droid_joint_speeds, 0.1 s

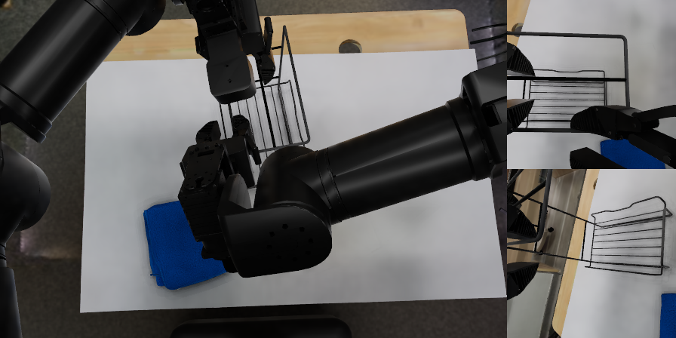R joints 77 -164 -69 -121 42 10 87, 418 38 261, 65 -5 -75, -13 97 -18, 25. L joints -89 13 -89 -50 6 -47 -83, 497 -4 259, -14 -23 -96, -14 97 -21, 25. Camera 204 6 990, 20 -1 -98, -4 -100 0

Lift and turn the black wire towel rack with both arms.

[-0.21, 0.16, -0.22, -0.14, -0.25, -0.12, 0.12, 0.58, -0.14, 0.04, 0.03, -0.15, 0.15, 0.13, -0.15, 0.58]
